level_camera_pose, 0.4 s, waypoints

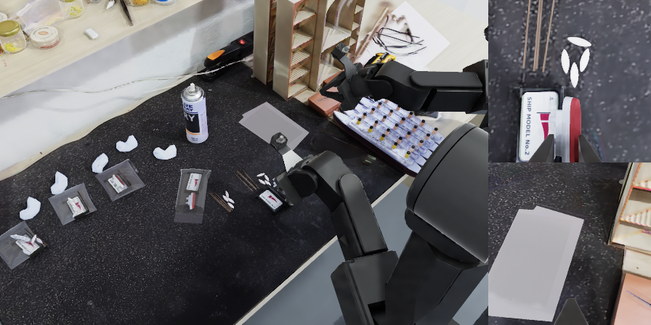R 189 792 913, -69 58 43, 53 0 85, 0. L 85 873 693, -37 82 44, 76 -1 65, 14. Camera 920, 0 75 66, 100 0 0
R547698478431558543553500585000 L521718423463582544576499565014

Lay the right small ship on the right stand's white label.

R547698478431558544553500585000 L517718421462581545575500566010
